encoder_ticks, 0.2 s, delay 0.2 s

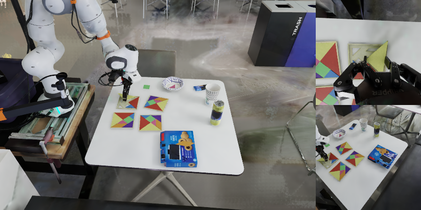R joints -9 13 24 -151 -7 153 21, 358 121 27, -18 -1 -98, 0 100 -1, 59. Camera 650 -979 920, -6 76 -65, 100 8 0
1949,2197,2319,331,1965,3790,2292,59

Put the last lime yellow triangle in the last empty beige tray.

1945,2205,2318,340,1963,3790,2282,56
